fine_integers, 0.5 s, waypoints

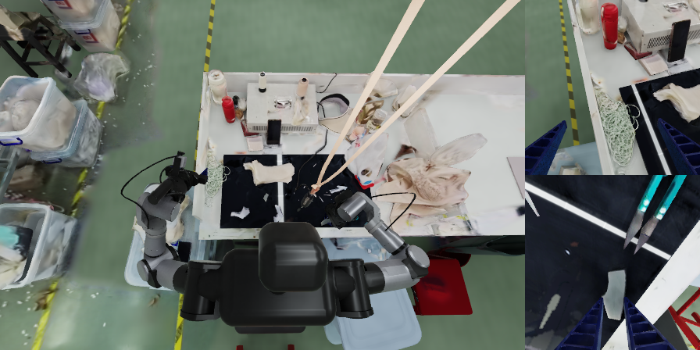R 243 -299 18, -1 5 -100, -89 -45 -1, 25. L 439 323 280, 78 -21 -59, -25 -97 1, 103. Camera 65 49 1215, 34 -2 -94, -1 -100 1
24311,-29874,1786,-26417,16237,604,2459,43948,32253,27998,26753,-3335,13496,10340

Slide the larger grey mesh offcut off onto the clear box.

14094,-37043,1235,-26441,16240,605,1684,43948,32253,27997,26753,-3335,13495,10340
